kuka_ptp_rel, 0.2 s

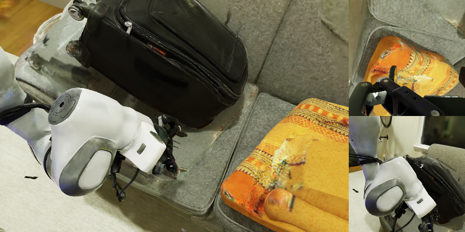R joints 18 56 -32 -128 12 202 59, 564 -244 230, 38 -47 -80, 89 43 16, 88. Camera 319 -344 840, 46 25 -85, 47 -88 0

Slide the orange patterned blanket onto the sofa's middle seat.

END
